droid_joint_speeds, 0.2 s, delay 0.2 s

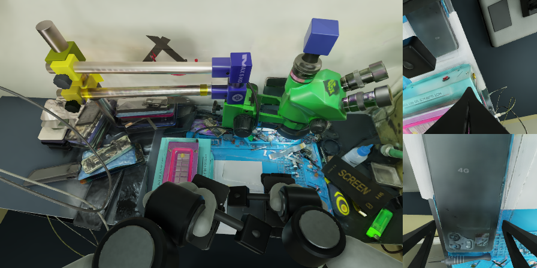R joints -28 25 -59 -101 -47 60 -77, 418 -51 27, 0 -1 -100, 100 -3 0, 89. L joints -28 54 -50 -133 -38 36 -85, 370 100 136, -3 -9 -100, -93 36 -1, 0. Camera 308 79 575, 50 9 -86, 8 -100 -6

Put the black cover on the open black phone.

[0.64, 0.54, 0.95, -0.42, 0.82, -1.02, 0.34, 0.00, -0.17, 0.01, -0.20, 0.09, 0.18, 0.02, 0.20, 1.00]
